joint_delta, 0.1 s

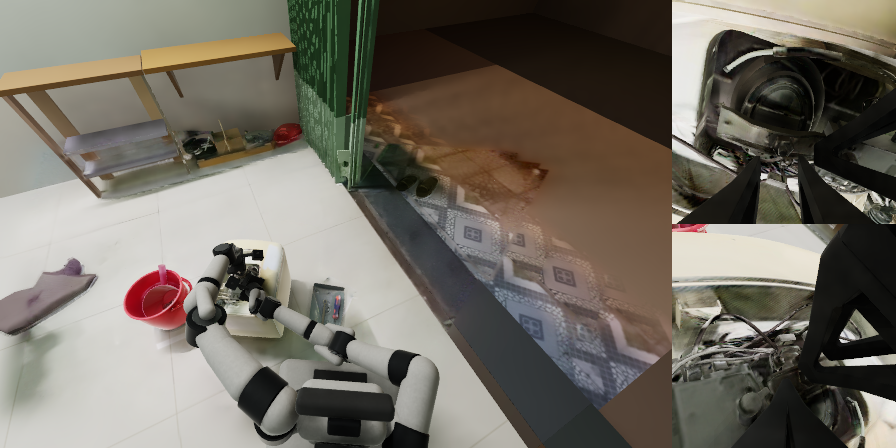R joints -12 -44 -62 -51 -22 36 1, 435 426 333, 59 68 -43, 80 -40 46, 0. L joints -83 51 -91 -57 21 11 -67, 465 440 349, -1 1 -100, -94 -35 0, 23. Camera -55 24 1347, 63 3 -78, 7 -100 2

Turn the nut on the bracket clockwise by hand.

R499498500507501510496500 L497479506494579671528501
